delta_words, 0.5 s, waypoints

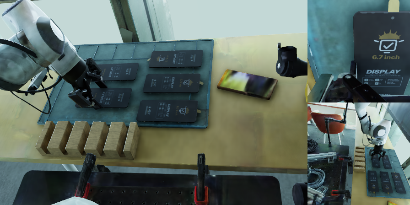R -293 701 643, 31 95 -4, 16 -1 99, 72. Camera 714, -14 75 64, 98 19 0

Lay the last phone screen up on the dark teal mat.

R right 2 away 1 tipaway 0 open 16
